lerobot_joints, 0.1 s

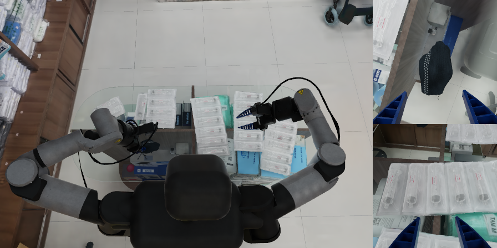R joints -54 -78 58 -69 34 -80 -16, 371 -247 102, -6 80 -59, 100 8 1, 42. L joints -79 94 -68 -133 -80 -67 -78, 288 196 123, 8 -23 -97, -94 -34 0, 65. Camera 14 -9 1178, 31 0 -95, -2 -100 -1
{"right_j1.pos": -53.8, "right_j2.pos": -78.2, "right_j3.pos": 58.4, "right_j4.pos": -68.6, "right_j5.pos": 33.7, "right_j6.pos": -79.9, "right_j7.pos": -16.3, "right_grip.pos": 41, "left_j1.pos": -79.4, "left_j2.pos": 94.2, "left_j3.pos": -67.7, "left_j4.pos": -133.2, "left_j5.pos": -79.5, "left_j6.pos": -66.8, "left_j7.pos": -78.4, "left_grip.pos": 64}

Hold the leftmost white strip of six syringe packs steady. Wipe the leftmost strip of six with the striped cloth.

{"done": true}
